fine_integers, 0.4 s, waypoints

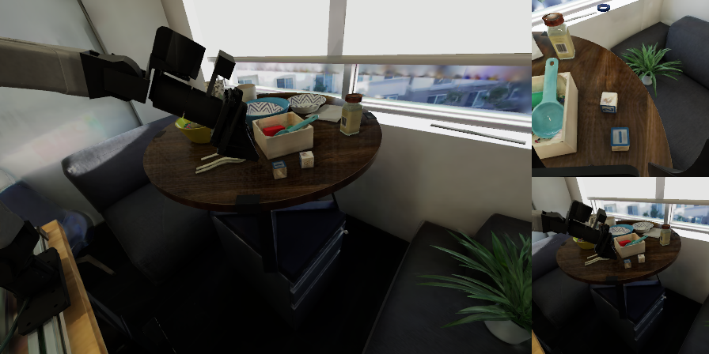R 449 -220 80, 67 -50 -55, -60 -80 0, 60. Camera 206 -526 299, 53 60 -60, 68 -72 -11
44857,-21963,8018,24063,-7925,12875,5961

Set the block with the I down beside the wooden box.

done
